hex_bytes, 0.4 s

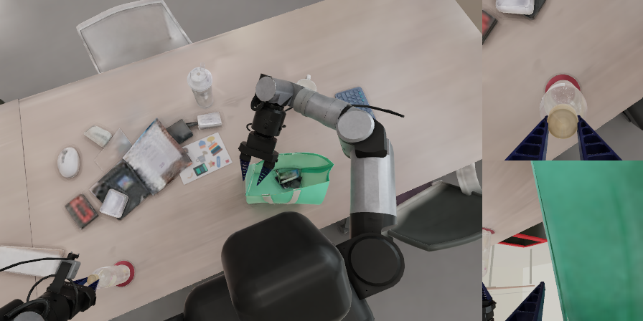R 32 882 199, -25 63 -73, 95 0 -32, 44. L -432 896 -96, 8 93 36, 98 -1 -21, 29. Camera 1119, 0 96 29, 100 0 0

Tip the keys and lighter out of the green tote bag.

82080583480A7D78059317FD80680E800800800FFF
